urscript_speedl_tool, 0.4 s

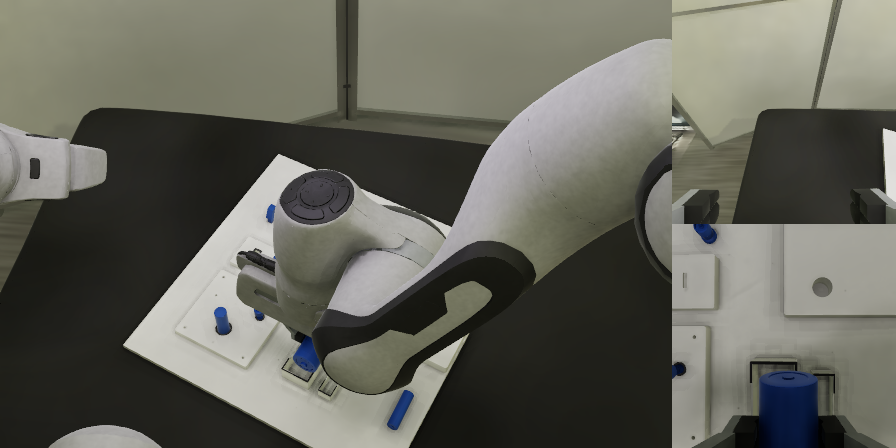R -24 884 506, -2 100 2, 88 3 -48, 32. L -359 746 677, 7 71 70, 100 0 -9, 75. Camera 955, 0 79 61, 100 0 0

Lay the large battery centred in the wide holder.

speedl(in_tool([-0.001, -0.021, 0.014, -0.01, 0.00, 0.00]), a=5) # right
rq_move(199) # right
speedl(in_tool([0.000, 0.000, 0.000, 0.00, 0.00, 0.00]), a=5) # left
rq_move(0) # left
